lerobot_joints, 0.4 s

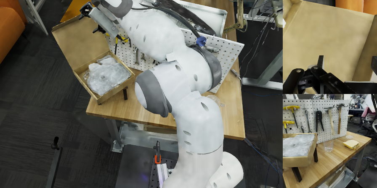R joints 35 27 0 -85 56 132 5, 590 554 431, 2 77 -64, 5 64 77, 79. Camera -130 162 1086, 51 9 -85, 18 -98 0
{"j1.pos": 35.2, "j2.pos": 27.3, "j3.pos": -0.5, "j4.pos": -85.3, "j5.pos": 55.8, "j6.pos": 131.7, "j7.pos": 5.2, "grip.pos": 91}

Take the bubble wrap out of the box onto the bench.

{"j1.pos": 38.6, "j2.pos": 29.4, "j3.pos": -2.2, "j4.pos": -84.4, "j5.pos": 40.8, "j6.pos": 127.7, "j7.pos": -2.8, "grip.pos": 88}
